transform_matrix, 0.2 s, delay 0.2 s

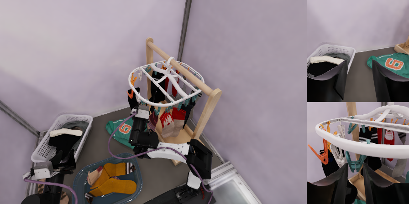R 371 -164 417, 80 -50 33, -48 -87 -14, 23. L 300 221 343, 95 -24 22, -25 -97 1, 41. Camera -59 -41 916, 63 -26 -73, -38 -92 0
right matrix: -0.359 -0.480 0.801 0.371 0.043 -0.865 -0.499 -0.164 0.932 -0.144 0.331 0.417; gripper: 0.023
left matrix: -0.206 -0.251 0.946 0.300 0.067 -0.968 -0.242 0.221 0.976 0.013 0.216 0.343; gripper: 0.041

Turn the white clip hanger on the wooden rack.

right matrix: -0.323 -0.496 0.806 0.373 0.086 -0.864 -0.497 -0.162 0.943 -0.091 0.321 0.412; gripper: 0.042
left matrix: -0.243 -0.364 0.899 0.290 0.109 -0.931 -0.347 0.172 0.964 0.014 0.266 0.340
